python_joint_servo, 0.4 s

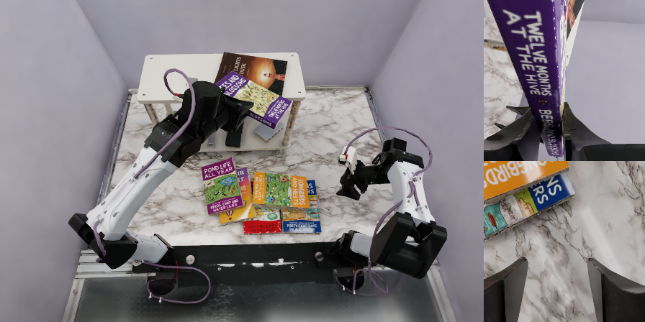R joints -24 71 53 -68 -42 -84, 216 -304 123, 30 59 -75, 89 -46 -1, 64. L joints -41 80 96 -38 -10 -88, 317 27 407, 81 -46 -37, 26 -29 92, 19. Camera -146 52 945, 49 -2 -87, -3 -100 0
right.servo_j([-0.411, 1.241, 0.928, -1.180, -0.725, -1.467])
right.gripper.move(0.064)
left.servo_j([-0.715, 1.400, 1.684, -0.661, -0.179, -1.528])
left.gripper.move(0.019)

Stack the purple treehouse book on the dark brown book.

right.gripper.move(0.065)
left.servo_j([-0.759, 1.577, 1.808, -0.411, -0.559, -1.645])
left.gripper.move(0.000)
